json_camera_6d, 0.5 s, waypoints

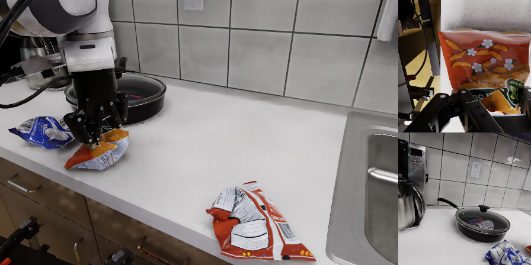R -182 27 539, 0 88 47, 41 -43 80, 49. Camera 323, -1 -88 -47
{"arm": {"position": [-0.182, 0.027, 0.539], "rotation": [-0.910, -0.194, 0.366, 0.415, -0.425, 0.805], "gripper": 0.049}}

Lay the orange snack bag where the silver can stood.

{"arm": {"position": [-0.182, 0.022, 0.536], "rotation": [-0.913, -0.188, 0.362, 0.408, -0.429, 0.806], "gripper": 0.087}}
